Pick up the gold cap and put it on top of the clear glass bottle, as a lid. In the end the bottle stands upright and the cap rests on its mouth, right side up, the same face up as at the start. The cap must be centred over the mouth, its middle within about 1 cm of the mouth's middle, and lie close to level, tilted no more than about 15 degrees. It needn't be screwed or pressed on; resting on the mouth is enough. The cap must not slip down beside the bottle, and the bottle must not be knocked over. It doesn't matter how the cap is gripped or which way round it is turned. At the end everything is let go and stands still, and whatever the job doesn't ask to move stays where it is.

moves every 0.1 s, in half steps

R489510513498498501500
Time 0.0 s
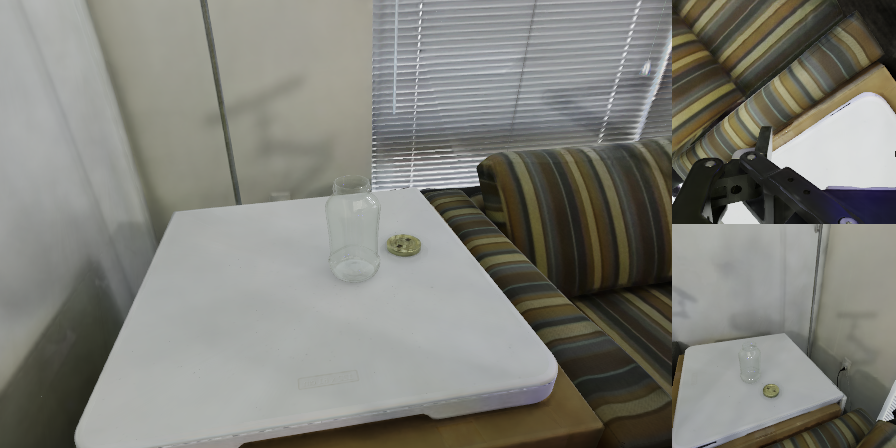C529 R588516348517597516448522417088e654417252

R479518529498496501500
R456538558497490503500
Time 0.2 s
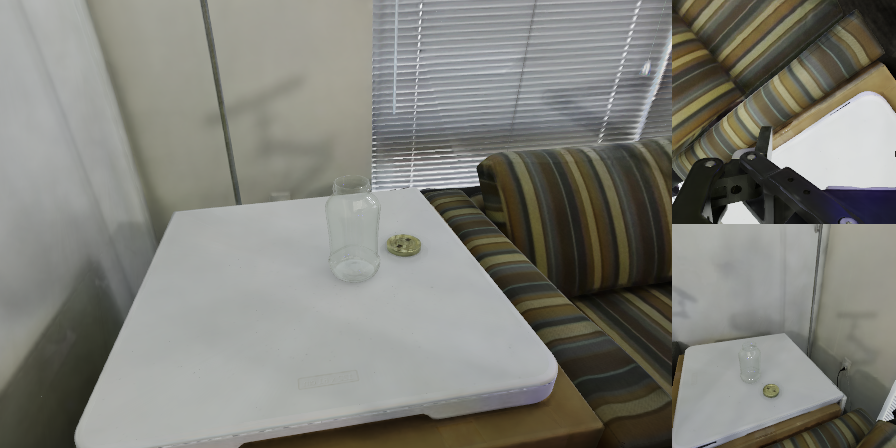C529 R587517349516597516449522417088e653416253

R439554584495486504500
R421576612490482503500
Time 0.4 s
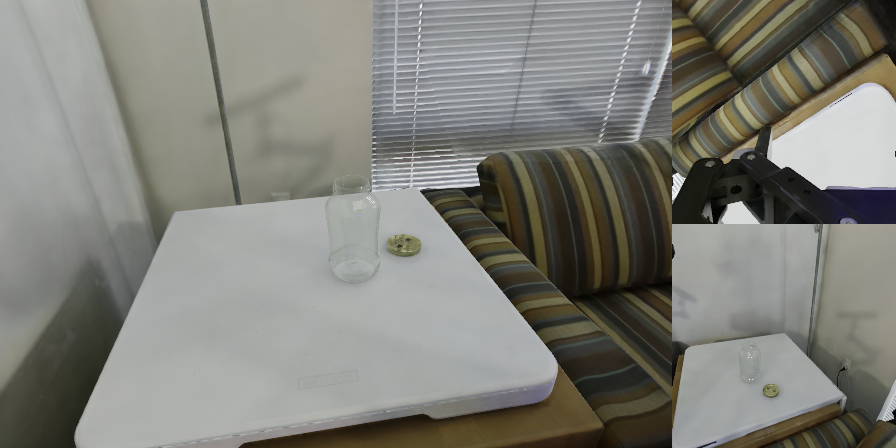C529 R583521353514598516452521415088e648415259

R408592630488480503500
R399608641488478501500
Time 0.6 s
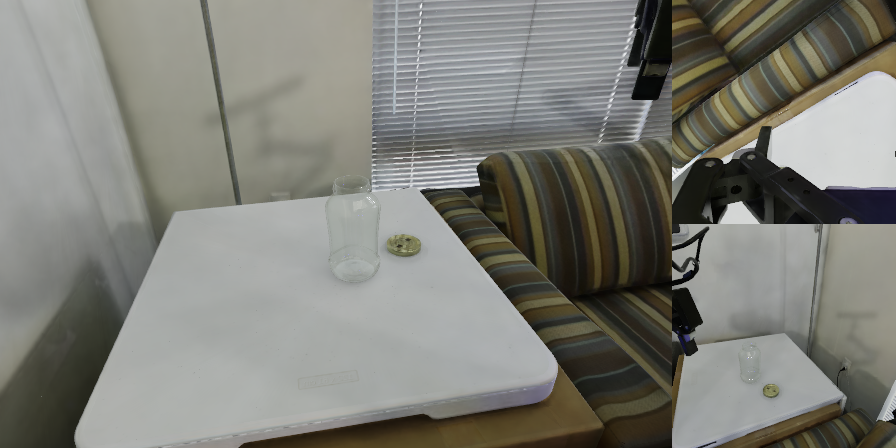C529 R578526362512598515456519412088e640413269

R393616644486478502500
R391622643487476504500
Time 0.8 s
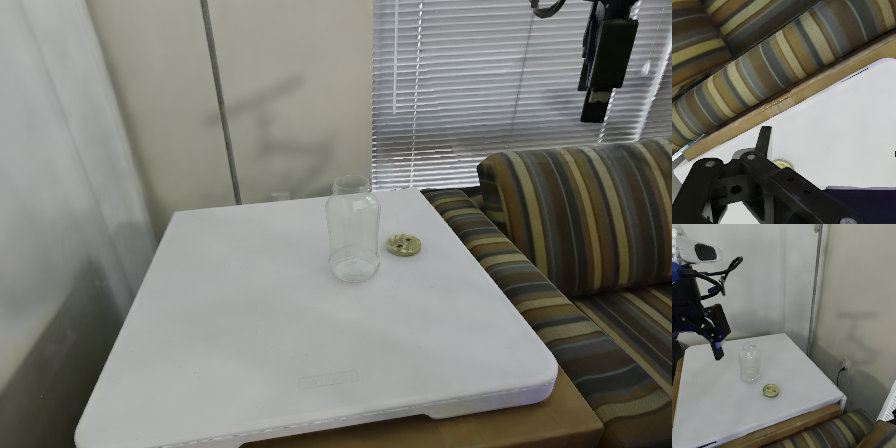C529 R571535371511599513461516410088e631414281

R390624641487476504500
R392626641489476505500
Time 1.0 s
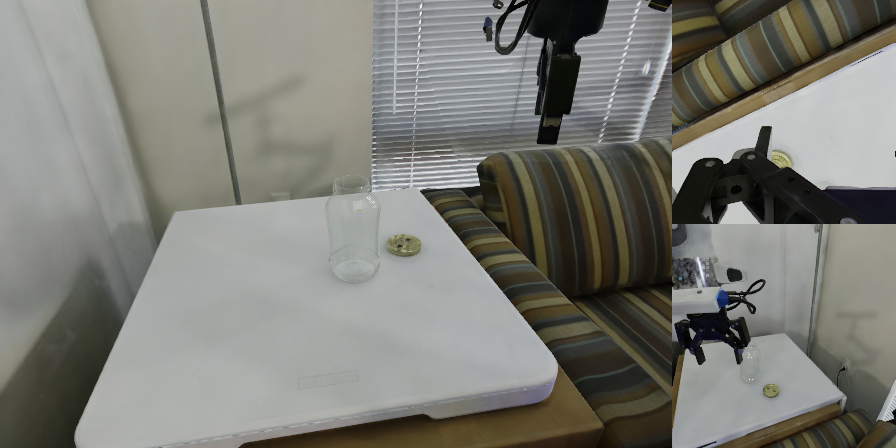C529 R564544379509599511466513407088e621418292

R394628640489476505500
R398630639491478505500
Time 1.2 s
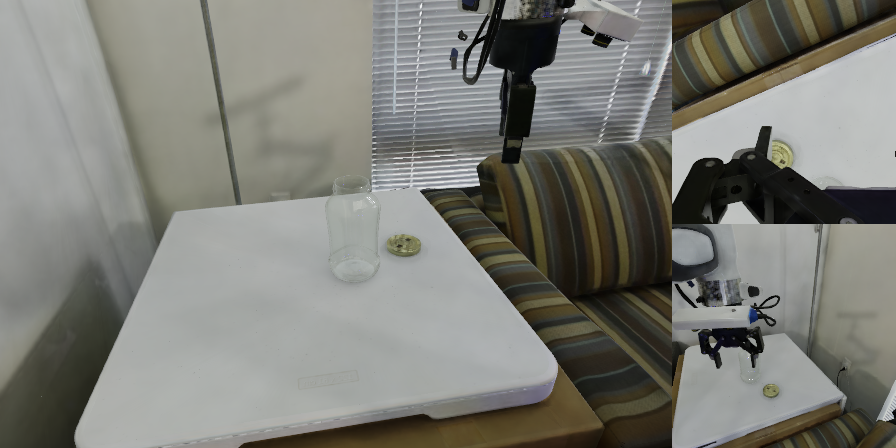C529 R558553388508599508472510405088e612424302

R402634638491478507500
R401638634490478507500
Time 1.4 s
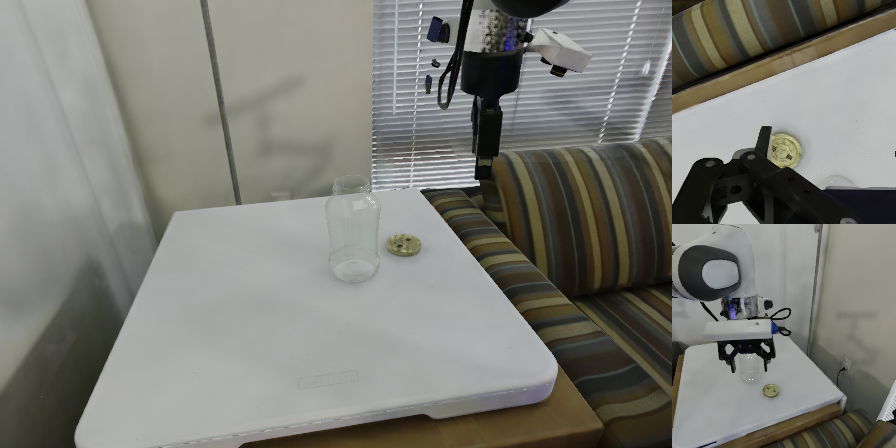C529 R552562396507599507477508403088e605432312

R400642630490476509500
R409636619490478509500
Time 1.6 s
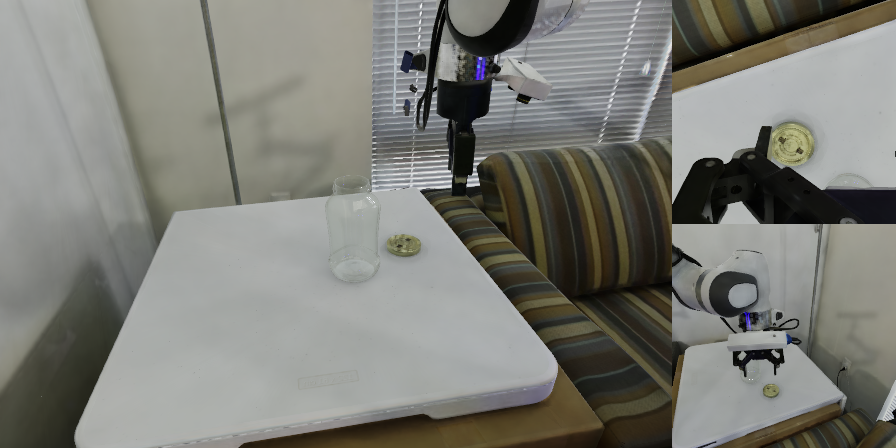C529 R546572404506600506483507402088e600442321

R418630606490480509500
R431608586490484507500
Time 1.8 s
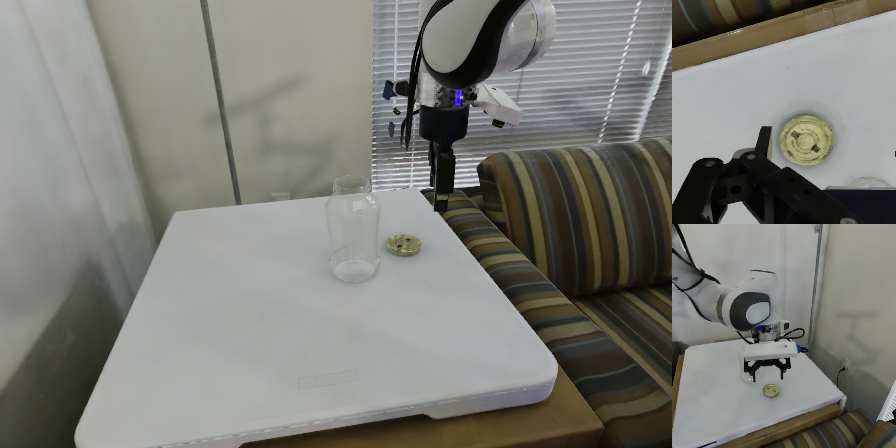C529 R541582411504600504487505401088e597452328

R442590573490486507500
R453562555491490507500
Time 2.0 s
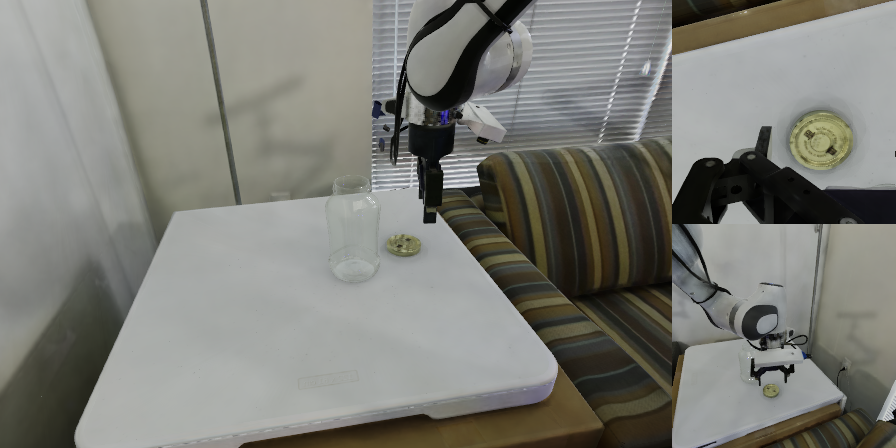C529 R538590415504600503491503400088e595461332

R464542541493492506500
R473522528495496505500
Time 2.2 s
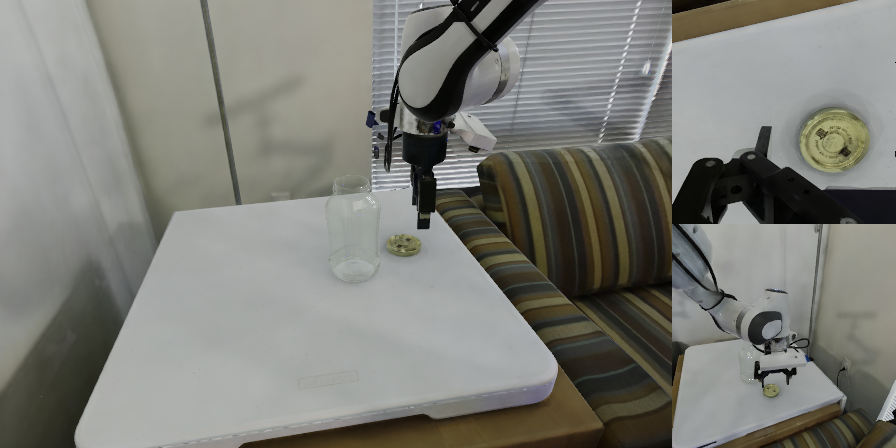C529 R537593417503600502492503400088e594466334

R480506518495498505500
R484498511495498504500
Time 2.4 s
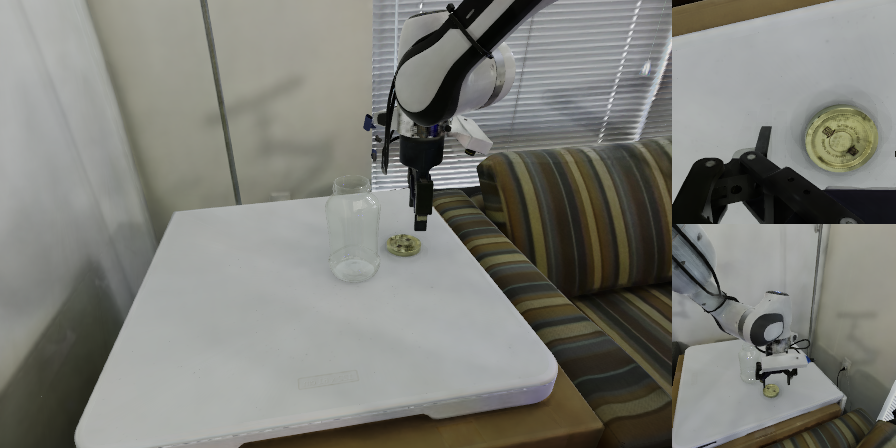C529 R536594418503600502493503400088e594468335

R490494507495498504500
R491494505495500504500
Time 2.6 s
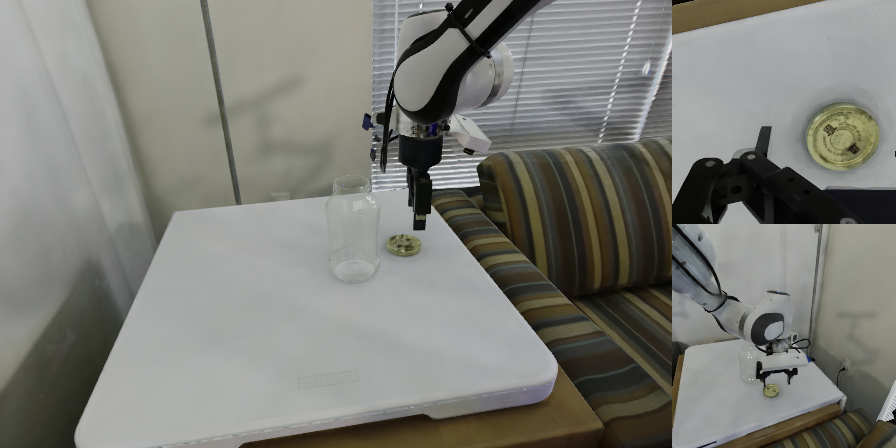C529 R535594419502600502493502400088e594469335

R493494504
R495496504
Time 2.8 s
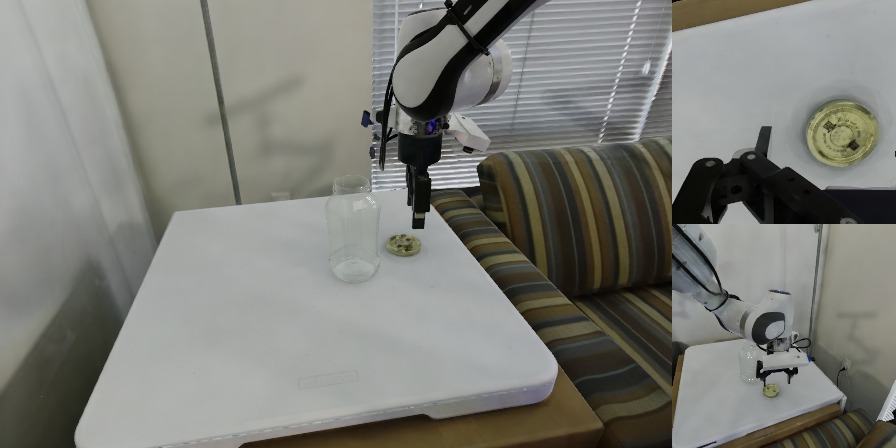C529 R535594419502600501493501400088e594469335

R497500503
hold
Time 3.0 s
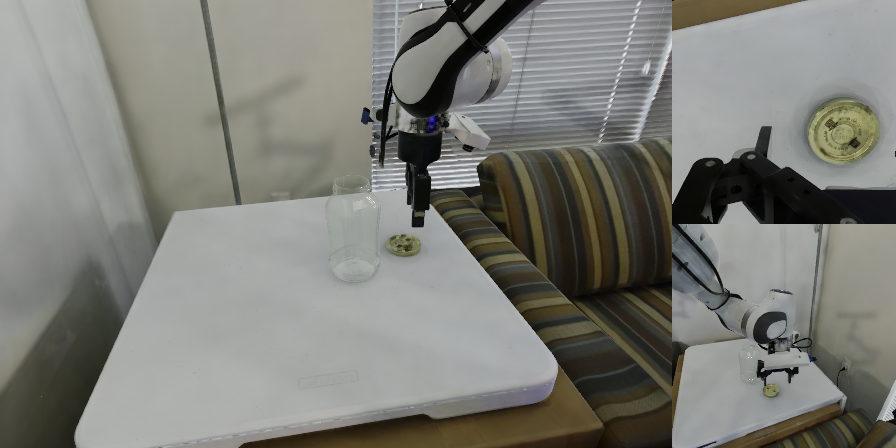C529 R535593419501600500493500400088e595469335

hold
hold
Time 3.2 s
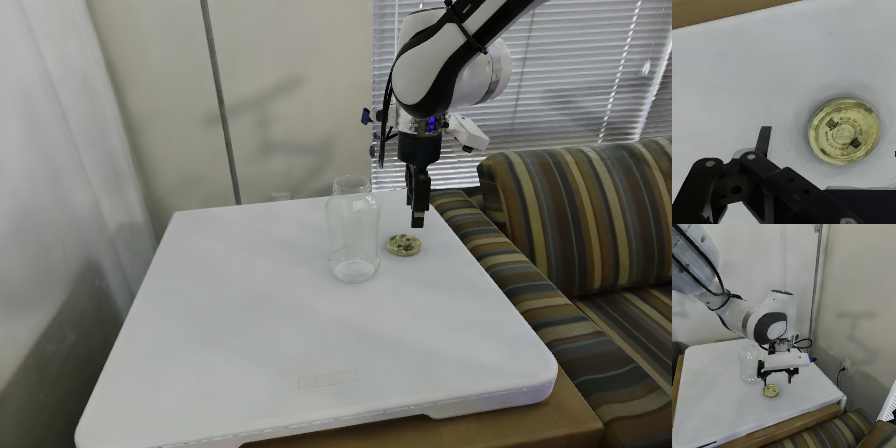C529 R534594419501600500493500400088e595470336

hold
hold
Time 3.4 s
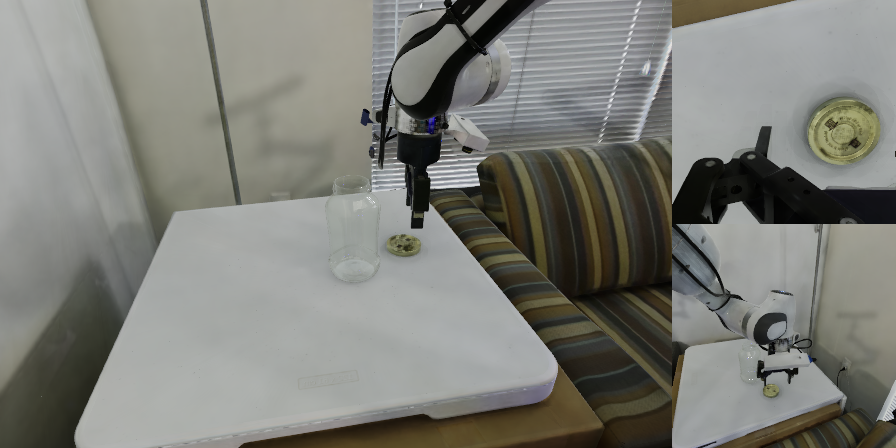C529 R534594419501600500493500400088e594470336

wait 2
R490504488
R479508477
R470530469
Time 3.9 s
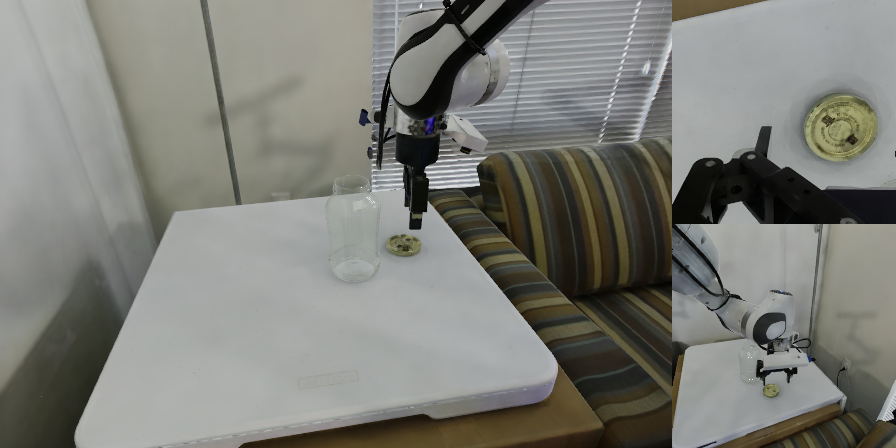C529 R533594418500600499493499400088e594470336

R467550466
R476562475
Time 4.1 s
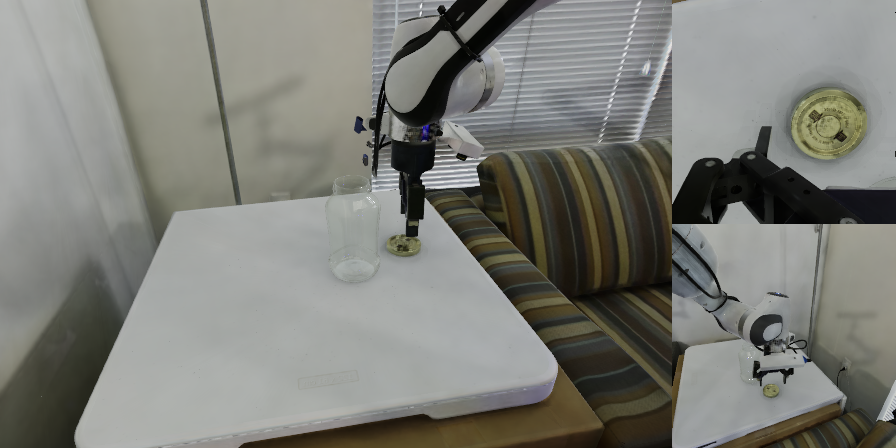C529 R531597415501600498495498400088e593471335

R484566488
R490554503506504500500
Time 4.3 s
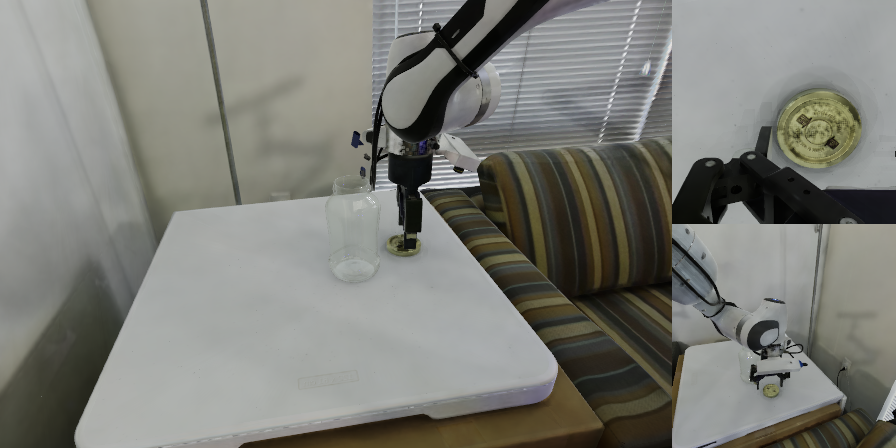C529 R530602413501600497495497400088e592474335

R493540510506504500500
R493522512506504500500
